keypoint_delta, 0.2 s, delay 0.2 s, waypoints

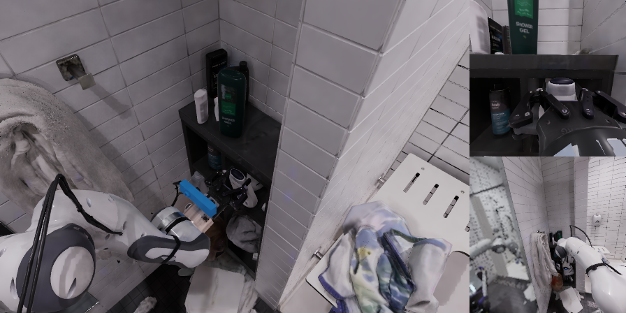R 22 780 581, 67 -20 72, 73 -1 -68, 69. Camera 824, 0 76 64, 100 0 0

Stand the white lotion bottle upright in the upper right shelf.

R499511499531501472473502526
